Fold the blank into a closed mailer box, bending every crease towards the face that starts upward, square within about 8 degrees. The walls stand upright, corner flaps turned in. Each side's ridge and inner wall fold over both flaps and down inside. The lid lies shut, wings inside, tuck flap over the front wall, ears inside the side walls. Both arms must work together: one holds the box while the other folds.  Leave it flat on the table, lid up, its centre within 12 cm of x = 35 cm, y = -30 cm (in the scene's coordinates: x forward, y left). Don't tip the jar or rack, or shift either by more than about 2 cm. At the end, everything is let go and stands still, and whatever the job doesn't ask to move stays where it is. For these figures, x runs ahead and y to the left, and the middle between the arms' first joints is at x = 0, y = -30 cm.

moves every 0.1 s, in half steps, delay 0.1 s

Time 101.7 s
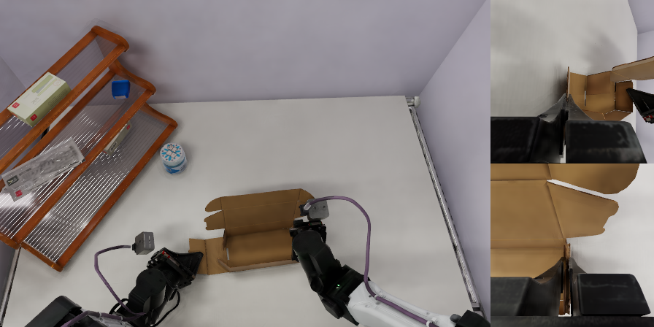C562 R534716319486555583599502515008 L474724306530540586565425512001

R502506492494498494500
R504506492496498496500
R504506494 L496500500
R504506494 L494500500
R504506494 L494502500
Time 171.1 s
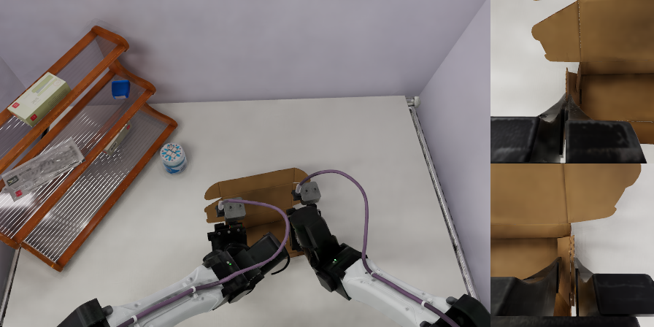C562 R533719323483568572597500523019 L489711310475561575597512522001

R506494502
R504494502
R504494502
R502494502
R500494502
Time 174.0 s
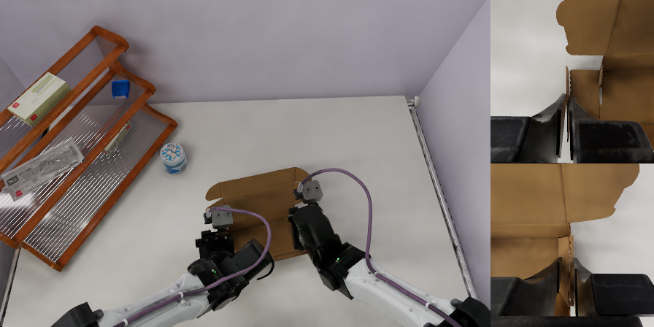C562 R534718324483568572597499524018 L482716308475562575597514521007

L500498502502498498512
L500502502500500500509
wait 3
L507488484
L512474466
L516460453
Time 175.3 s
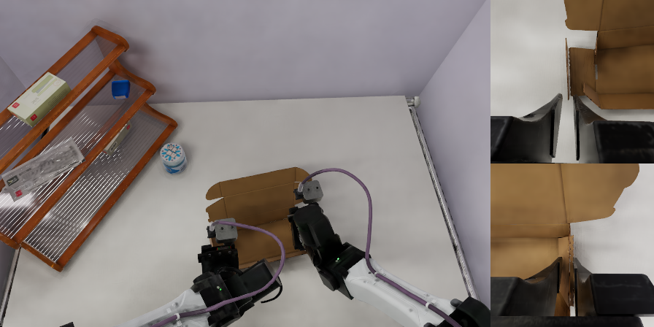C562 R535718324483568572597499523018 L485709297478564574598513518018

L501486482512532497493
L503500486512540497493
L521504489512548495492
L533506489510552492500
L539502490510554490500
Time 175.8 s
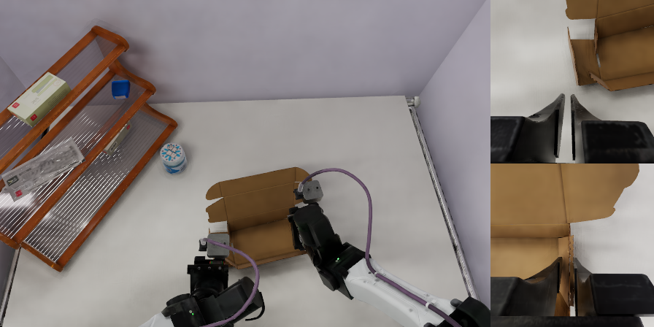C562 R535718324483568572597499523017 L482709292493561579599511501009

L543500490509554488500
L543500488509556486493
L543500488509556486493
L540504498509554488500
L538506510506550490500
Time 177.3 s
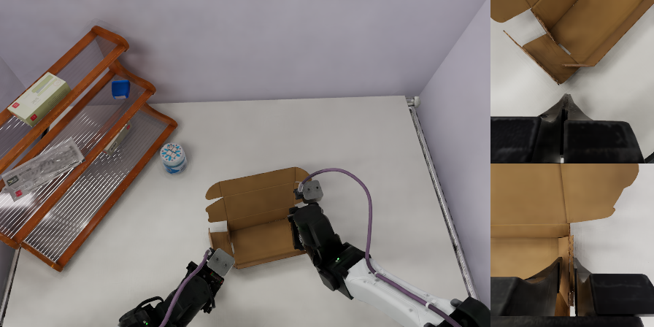C562 R534718324483567572597499523017 L486717291543558569583505444000

L520498503502508496500
L516500503502506496500
L516500503502506496500
L514500503
L510500502
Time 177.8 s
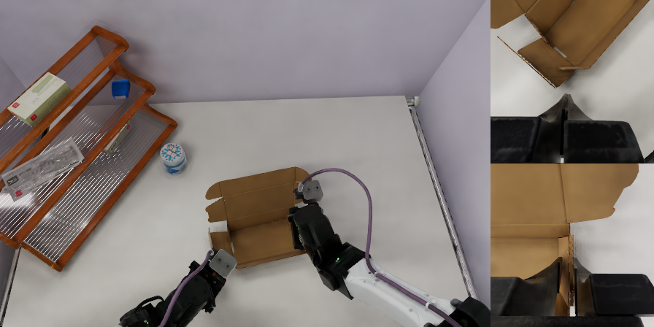C562 R534718324483567572597499523017 L487717291546557568581504441000

L506498500
hold
hold
hold
hold
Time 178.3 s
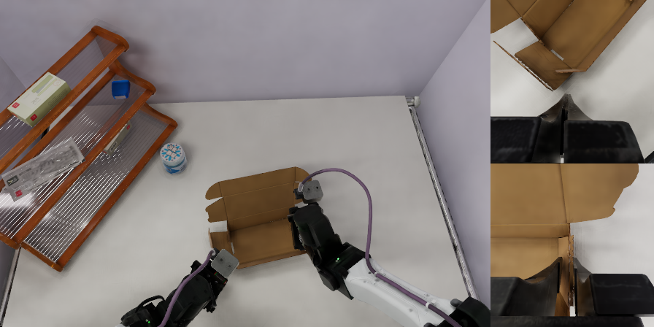C562 R534718324483567572597499523017 L489717292548556567580504440000

L504504508500498498500
L507510514
L511514521500498494500
L513514527502498492500
L517506529505498488500
L519504529505498486500
L519498527504502490500
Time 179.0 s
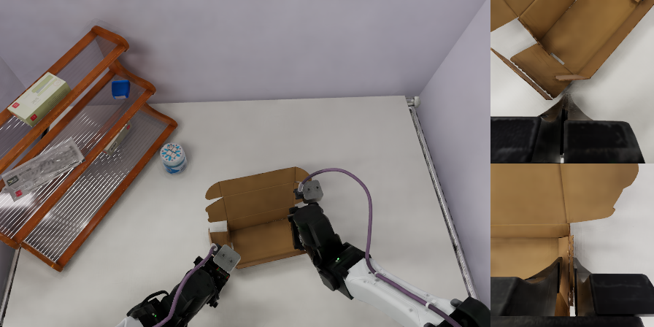C562 R534718324483567572597499523017 L490721295548556568581502441000

L517492525504504492500
L517488523504506494500
L521482523504508496500
L527480525504514496500
L533476528504520496500
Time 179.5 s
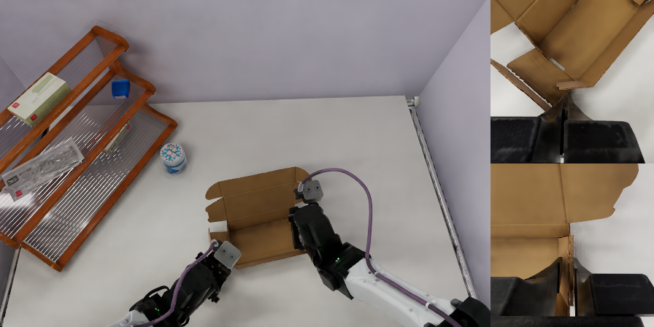C562 R534718324483567572597499523017 L491723297551555567579501439000

L529474525504518494500
L529476521504520496500
L531480517504520496500
L531480515504520496500
L531482513504520496500
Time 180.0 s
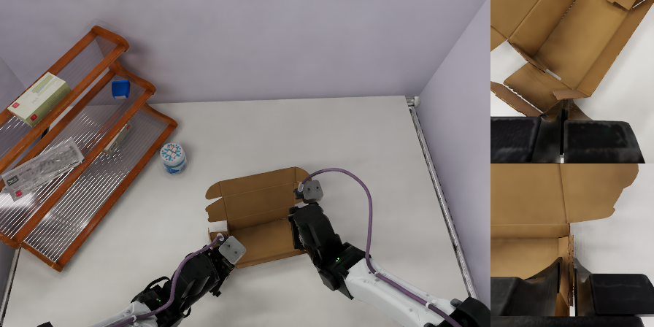C562 R534718324483567572597499523017 L494722300557554561573500431000

L531482513506522496500
L527480515506516496500
L523478515506512496500
L519476513504506494500
L517476515504504494500
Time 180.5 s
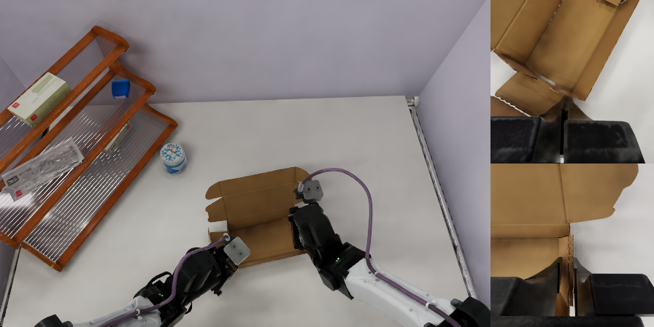C562 R534718324483567572597499523017 L496723299562555556566501425000

L515478515504502494500
L515476517504502494500
L513480515
L508488508
hold
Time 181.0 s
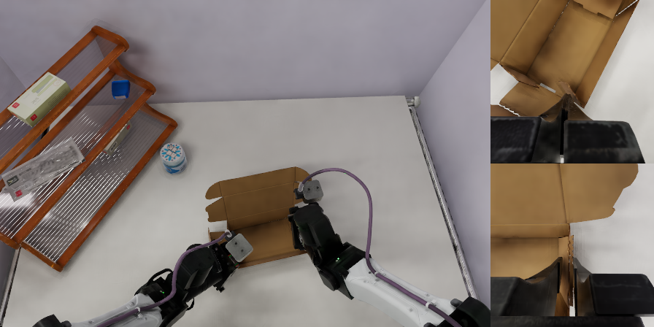C562 R534718324483567572597499523017 L498720301565552556565501424000

L498504500
L498504498
L498504500
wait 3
L490500498500490500500
L482500497500482500500
L476500495498476500500
L470502491498470500500
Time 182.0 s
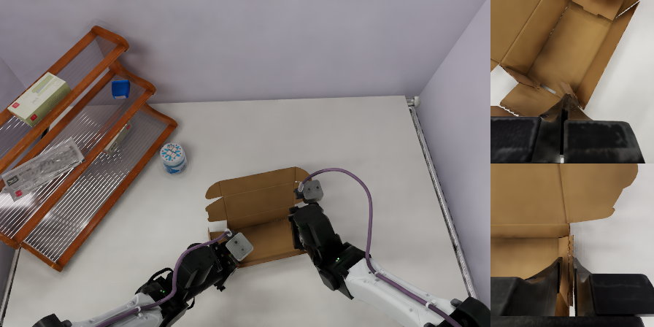C562 R534718324483567572597500523017 L498720302564552557566500425000

L470500489498472500500
L473500483498472498500
L473502481498472498500
L471506477498472498500
L475504481498476498500
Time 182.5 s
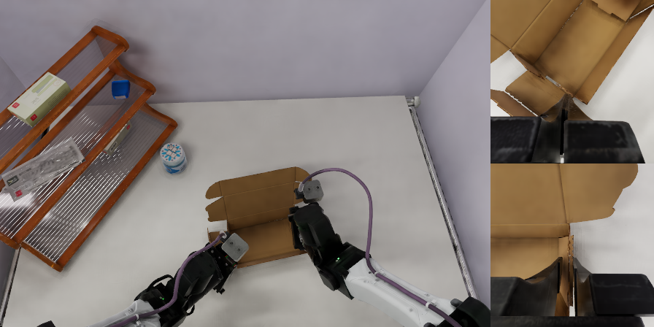C562 R534718324483567572597500523017 L495720301556553564575501434000

L478500489498480498500
L482498493500486498500
L484500491500490498500
L486500489500492498500
L488500489500492498500
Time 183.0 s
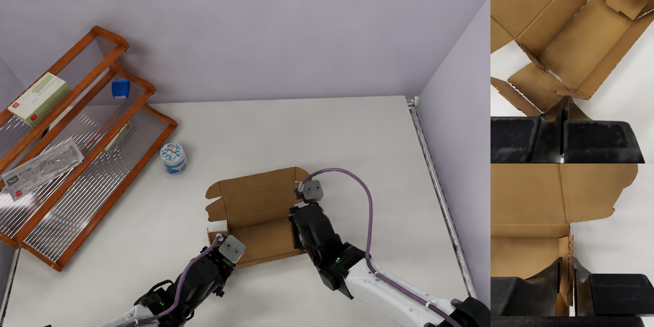C562 R534718324483567572597500523017 L494720300552553567579501439000

L492498492500494498500
L496498498
hold
L496502498
hold
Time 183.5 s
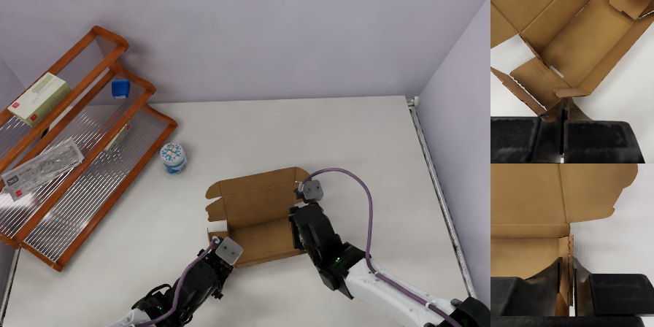C562 R534718324483567572597500523017 L493720299550552569581500441000

hold
hold
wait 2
R500502500500500500504 L502488496498498502500
R500504500 L502476494496494502500
R500506500498500500507 L502462490496492504500
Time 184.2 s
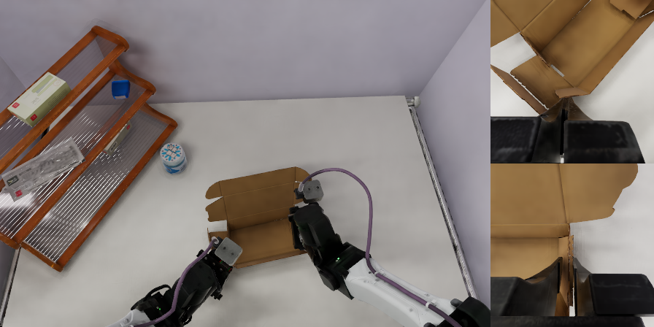C562 R534718324483567572597500523017 L492720298550553569581500442000

R500506500 L504454494496488504500
R500508500 L506450496496486504500
R500510500 L502454496494486504500
R500510500 L500470508488472505514
R500508500 L497478522484460507507
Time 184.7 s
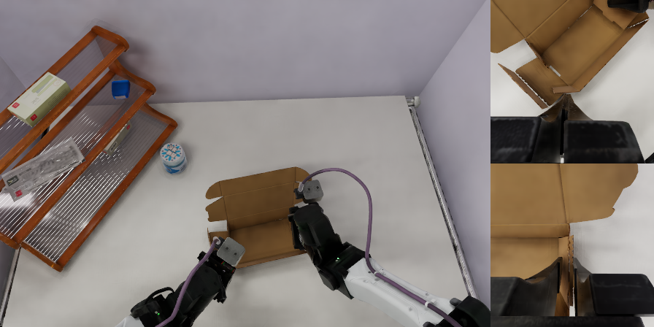C562 R534718324483567572597500523017 L494712296546553571584499446000

R500508498 L499484532482450507509
R500506498 L496496536478446509500
R500506498 L489508532475444511507
R500506498 L487508531475442513505
R500506498 L482518533475442511508
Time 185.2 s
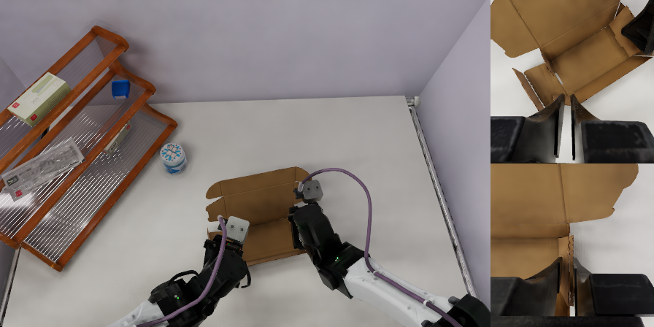C562 R534719324483567572597500523017 L496706302527560575595495470012

R500504498 L478526535476442509505
R500502496 L472536533478446507507
R500502496 L471538529480452507505
R502502496 L469530529484456507500
R500502496 L473520521490468508500
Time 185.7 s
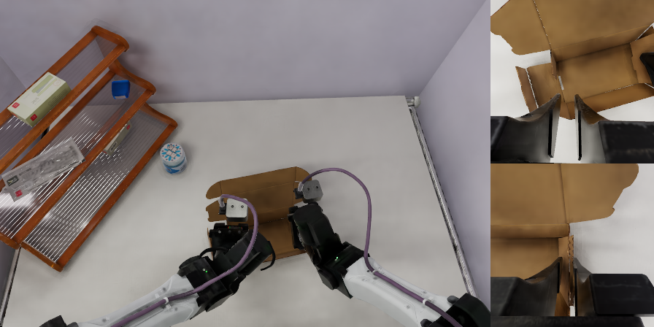C562 R534719324483567572597500523017 L497709307507569572600494496021

R500502496 L477516519492474508500
R500502496 L479516517492476508500
R502502496 L481516523492474508500
R500502496 L481518525492474508500
R502502498 L479518523490474510500
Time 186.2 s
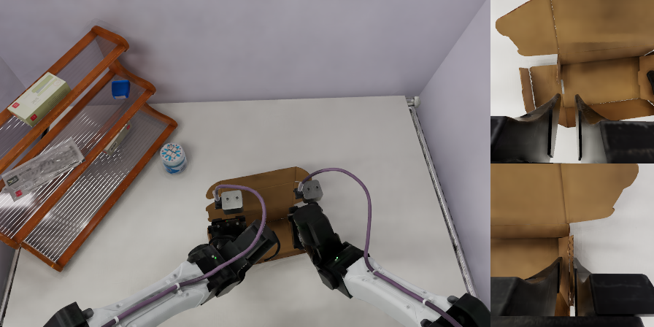C562 R534719324483567572597500523017 L496711311496573569599493513022

R502502498 L479516517492480510500
R502502496 L479512513494484510500
R502502498 L480510507496490510500
R500502496 L480508507497492512500
R500502498 L484508509498494510500
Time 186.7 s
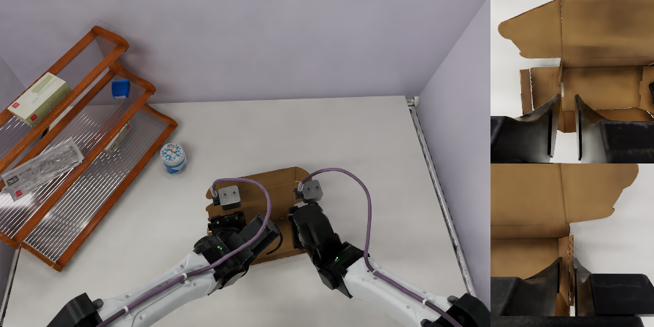C562 R534719324483567572597500523017 L495712312492575566598493521022

R502502498 L484506509498494510500
L486506507498494510500
L488506503500496508500
L494502500
hold
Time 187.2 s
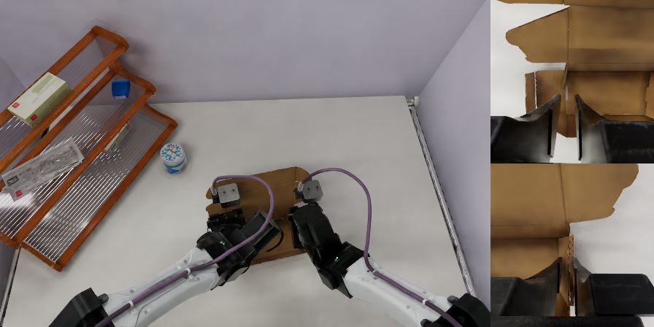C562 R534719324483567572597500523017 L493713313487575565597497523022

hold
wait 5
L498512506500506500500
L495522514500510502500
L493532520500514504500
L487544521498516508500
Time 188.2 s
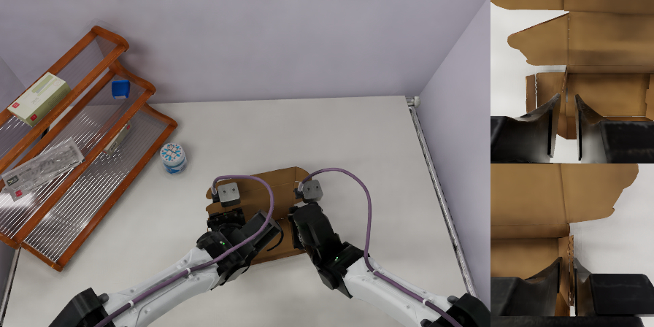C562 R534719324483567572597500523017 L493713315487574566597497523022

L485550519496518510500
L491546516494518508500
L496538510494518506500
L500528504496516502485
L500522498496512502485
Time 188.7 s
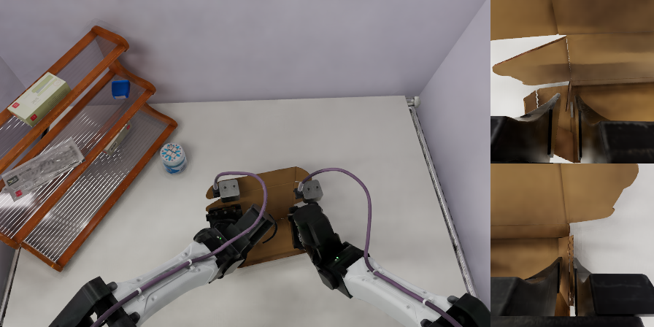C562 R534719324483567572597500523017 L491718319486573567598502518020

L500520494494510500490
L502516494494508500500
L500518492494508500500
L500518492494506500500
L498516494494506500496
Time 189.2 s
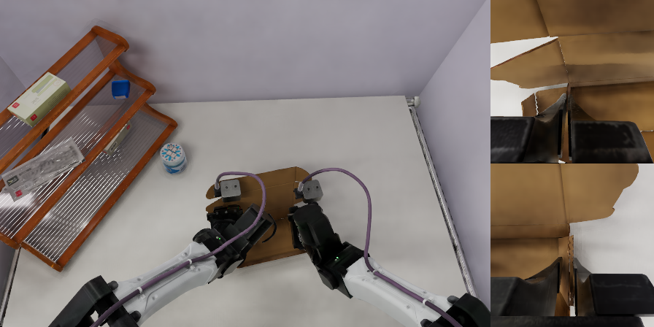C562 R534719324483568572597500523017 L491719319488573567599502515004

L498512494
L498508496
L496508496
L496508496
L496508496
L496508496
L496508494506502504500
L498508492514502507500
L499510488520502507500
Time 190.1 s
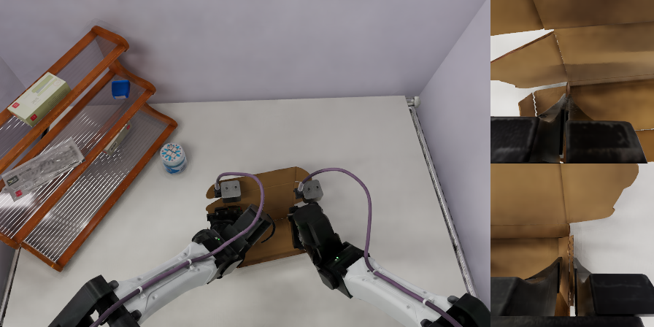C562 R534719324483568572597500523017 L491720319490573567599501514001

L494510490526500511500
L497512488525500513500
L497512486525500513500
L497516482523500515500
L497516480523502515500
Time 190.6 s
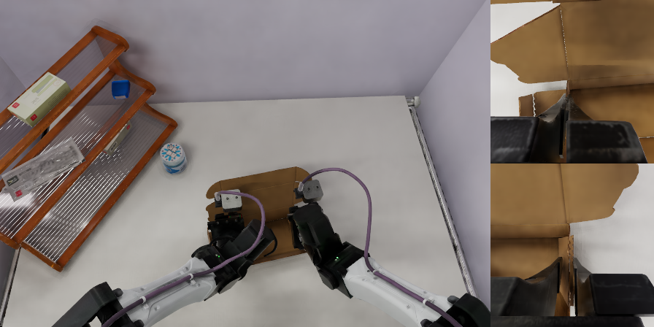C562 R534719324483568572597500523017 L491719319487560579599501515001

L497518478519504515500
L497520476515504515500
L499520478507504514500
L499522478501504514500
L499522478497504514500
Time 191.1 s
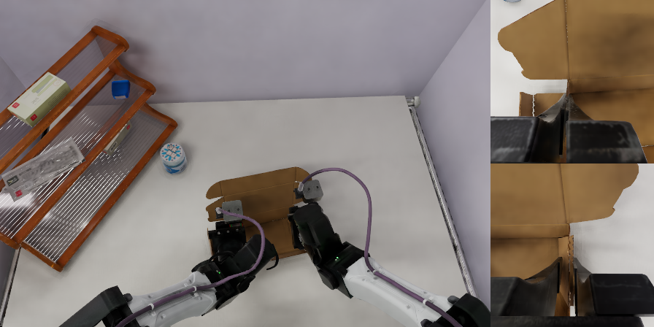C562 R534719324483568572597500523017 L491719319485547587599501517001

L497522478495506512500
L497522478493506512500
L499524478493506512500
L497522478491506512500
L497522480491506512500
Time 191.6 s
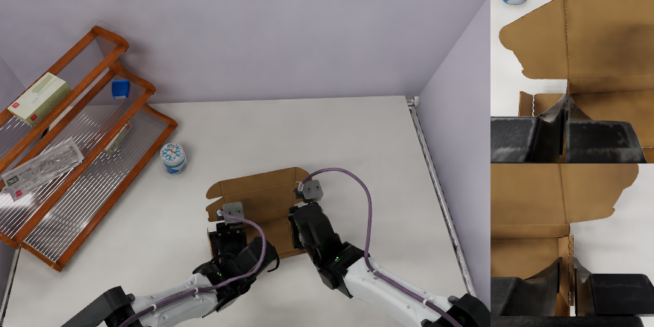C562 R534719324483568572597500523017 L491719319484545588598501517001

L497522480490506510500
L497522482490506510500
L497522482490506510500
R498500500502502500514 L497520484492506508500
R496500498 L497520484492506508500
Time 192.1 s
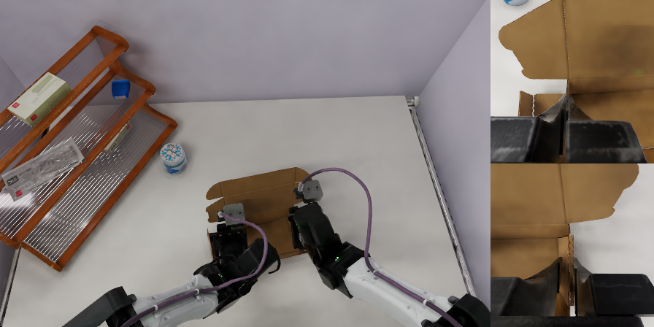C562 R534719324483568571597500524019 L491719319483545588598502518001

R494498498502502500507 L497520484492504508500
R488488505 L495520488490504508500
R484482509506502502505 L492520490490504508500
R481478511506504504508 L492520492490504508500
R481474515508504504506 L492520492490504506500
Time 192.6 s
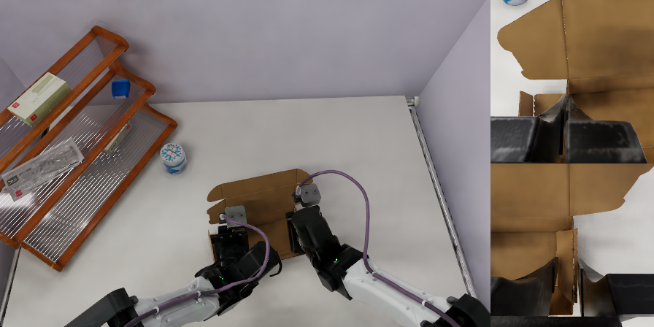C562 R535721321484571568597498525032 L492719318484544588599502517001

R479468523512506509500 L492518492490504506500
R477464531516506511500 L492518492490504508500
R476460535517506513500 L492518492490504508500
R476460537517506513500 L492520492490504508500
R476460537517506513500 L492518492490504506500
R476460537517506513500 L492520492490504506500
R476460535518506511500 L492518492490504506500
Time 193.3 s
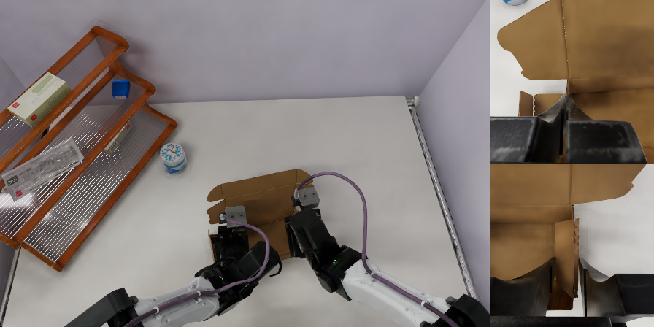C562 R535723319485574566597496525035 L492719318484544588599502517001

R476462533516504511500 L492518492490504508500
R479470527514502511500 L492518492490504506500
R485484513508500506500 L492518492490504506500
R494496504 L492518492490504506500
L492518492490504506500
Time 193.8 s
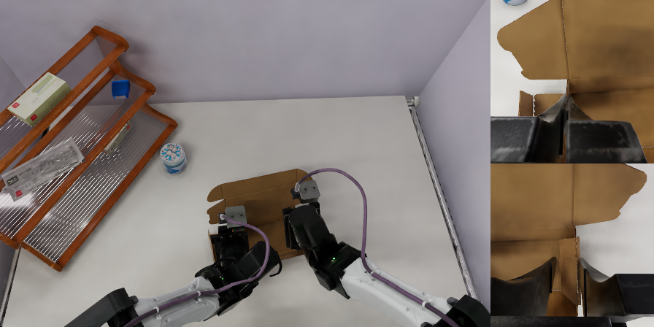C562 R533718324484567572597499522035 L492719318484544588599502517001

R498504496 L492518492490504506500
R500504496 L492520492490504506500
R500504496 L492518492490504506500
R500504496 L492518492490504506500
R500504496 L492518492490504506500
R500504496 L492518492490504506500
R500504496 L492518492490504506500
R500504496 L492520492490504508500
R500504496 L492518492490504506500
R500504496 L492518492490504506500
R500504496 L492518492490504506500
R500504496 L492518492490504506500
R500504496 L492518492490504506500
R502504496 L492518492490504506500
R502504498 L492518492490504506500
R502504498 L492518492490504506500
R502504498 L492518492490504506500
R502502498 L492518492490504506500
R502502498 L492518492490504506500
R502504498 L494514494490504506514
R502504498 L496512494490504506506
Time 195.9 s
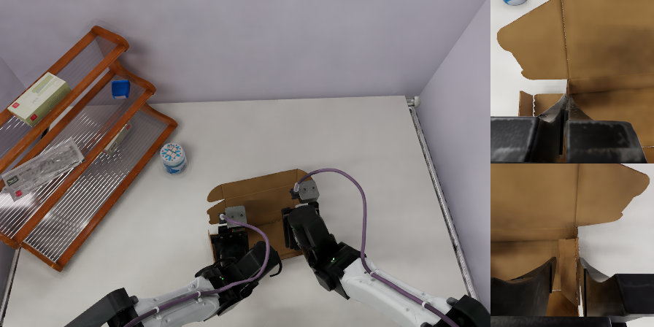C562 R532717324483567572597499523035 L492719318484544588599503517002

R502502498 L498506498492502506505
R502502498 L505474516504496494500
R504502498 L507462524508492490506
R504502498 L505460526511492488506
R504502498 L509458530513490487505
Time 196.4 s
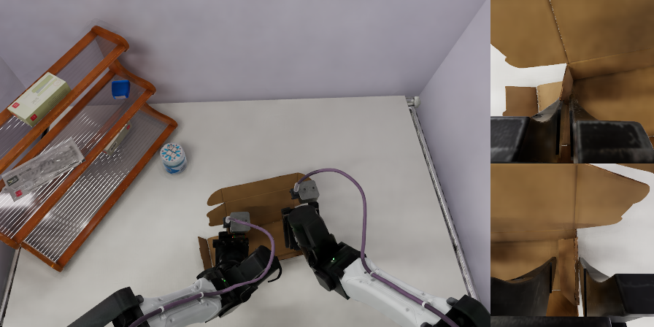C562 R532717324483567572597500523035 L491725313484552584599513510009

L513456533513490485500
L513456533513490485500
L513456533513490483500
L515456525499488478500
L515456517483486473500
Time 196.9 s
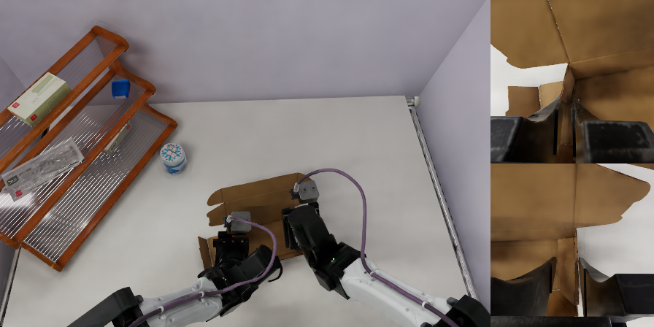C562 R532718323484567572597499523035 L491725314484553583598515510012

L512458507469484473500
L506466492459486472500
L501476484469490481495
L497482484481492485495
L496484490492494490500
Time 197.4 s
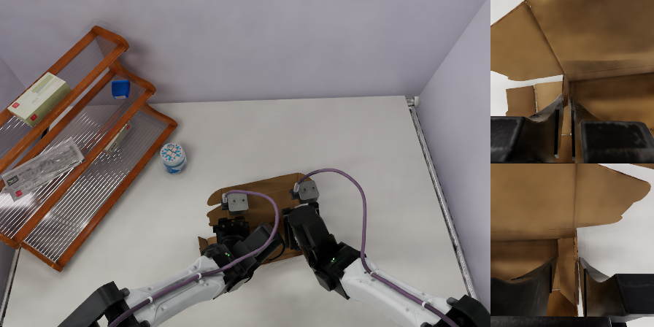C562 R532718323484568572597499523035 L493721314485569571599507514007

L502478500500494490500
L506474506505496488500
L506472508505496488500
L506472510506496490496
L503472512506496492500
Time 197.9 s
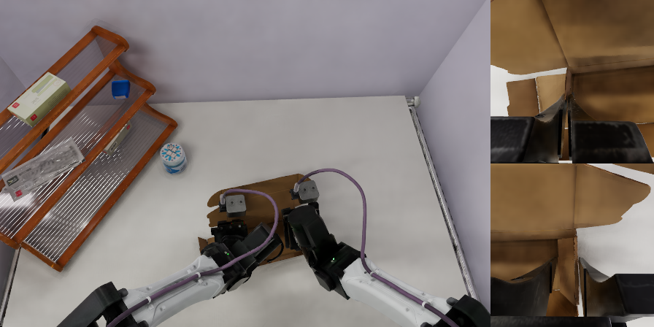C562 R532718323484568572597499523035 L492722312485572567599506515003

L504482510506498494500
L502494506
L502498506
L502498506
L502498506
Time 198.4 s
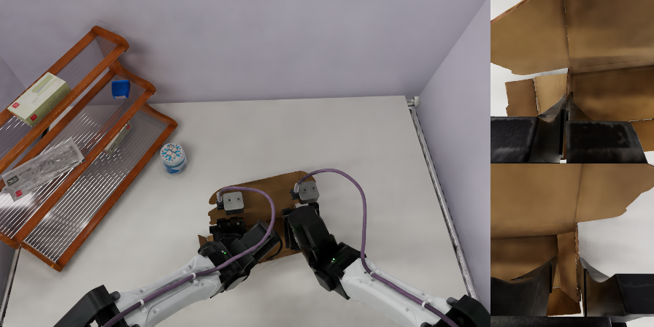C562 R532718323484568572597499523035 L492719313486572568599503516001

L502498504
L502498502504500500500
L504500500508500500500
L502502498510500502500
L502504494510500502500
L498506492510500504500
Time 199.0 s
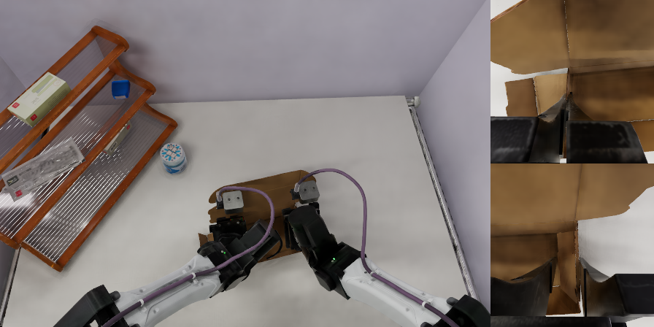C562 R532718323484568572597499523035 L493719314487570570599502517001

L499506488510500504500
L499506486510500504500
L499508486510500504500
L499508486512500505500
L499510486512500505500
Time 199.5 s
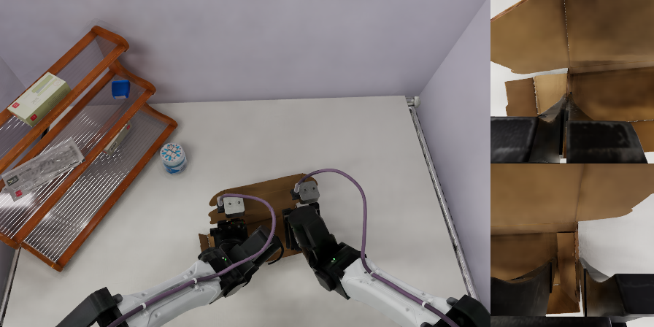C562 R533718323484568572597499523035 L493719314486566574598502517001

R496498502 L499512484512500505500
R496498502 L499512484510500504500
R496498502 L499514486508500504500
R496498502 L499514486
R496498502 L499516488
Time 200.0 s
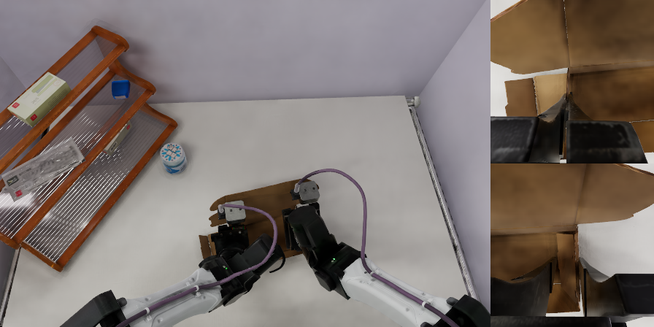C562 R533718323484568571597499523035 L493719313485561578598502517001

R496498502 L499518488
R496498502 L499520488
R496498502 L499522488
R498498502 L499522488
R498498502 L499520488
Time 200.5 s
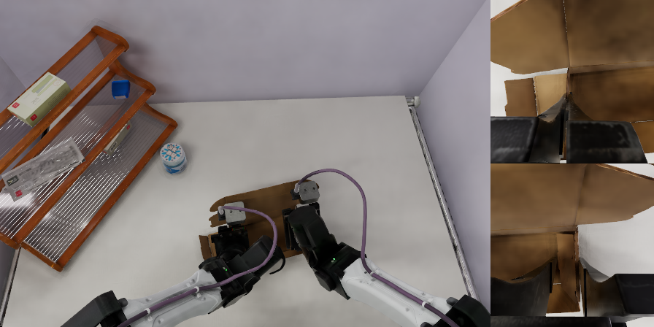C562 R533718323484568572597499523035 L493720313485560578598501518001

L499520488
L499520488
L499520488
L498518490
L498518492
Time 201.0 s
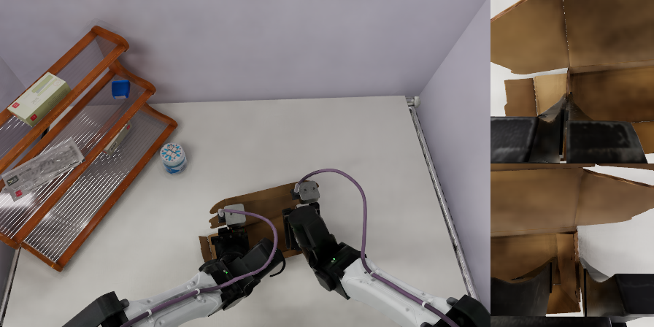C562 R533718323484568572597499523035 L493720312485559579598501518001

L498516494
L498516494
L498514494
L498514494
L498514494494502502500
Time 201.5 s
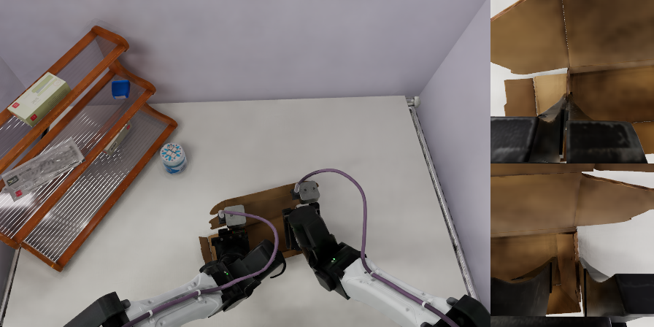C562 R533718323484568572597499523035 L493720312485558580598501518001

L498514494494502502500
R500482498500494502500 L498514496486498499500
R502464496500490502500 L498516498478496499500
R504448492500486502500 L500516500470494497500
R508436492502486502500 L500514498464494498500
R505450474506476502491 L494512494470496499500
R504470458508468502491 L490508490478498501500
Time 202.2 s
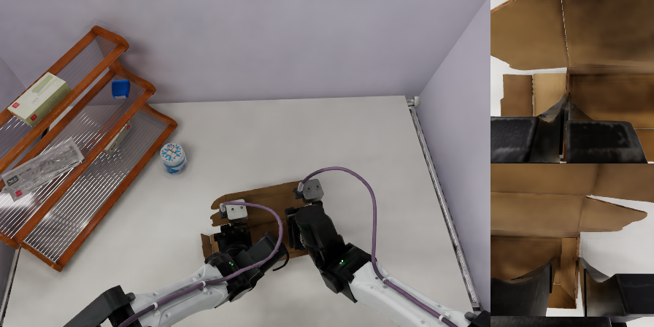C562 R533712322479566572596501528034 L495722313484565574598500521001

R507490440510462500485 L489504487486500501500
R509510430508458498491 L488502489488500503500
R505510434512458501485 L488502489488500503500
R499502440514456503491 L490502490488500503500
R499512440516456505491 L490502492490500502500
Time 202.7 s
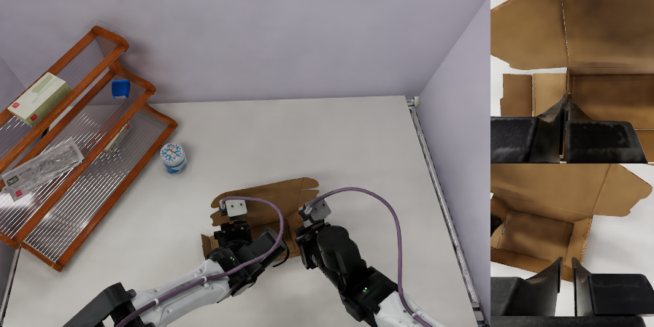C562 R534709311461559570588501548013 L495722313484568572598501522001

R497524442516456507500 L490502494492500502500
R498526458512468505500 L492502496494500502500
R496528464510470504494 L490502496
R493518470512472507495 L490502496
R495518468512472507500 L492502496
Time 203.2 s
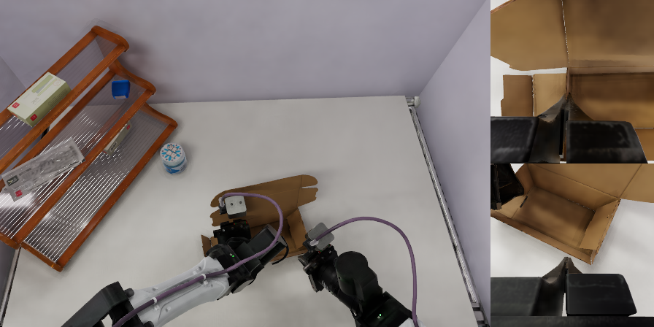C562 R533713301443552564575501566000 L495722313484570570598500522001

R499512476510480504500 L492502496
R488508489506486504500 L492502496
R486508501504492502500 L492502496
R486516505 L492502496
R492520500 L492502496
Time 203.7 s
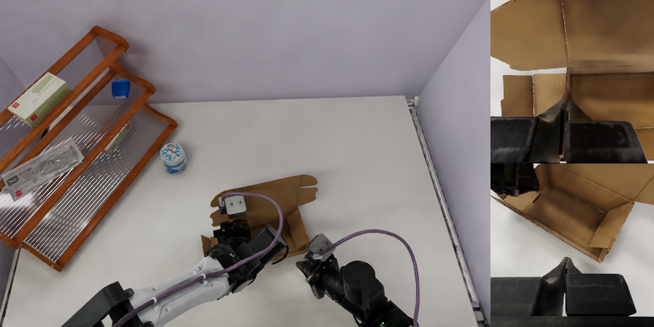C562 R532714298436546561569500572000 L495722313484570570598500522001

R490518498 L492502496
R492518500 L492502496
R490522502 L492502496
R494526502 L492502496
R498518500 L492502496
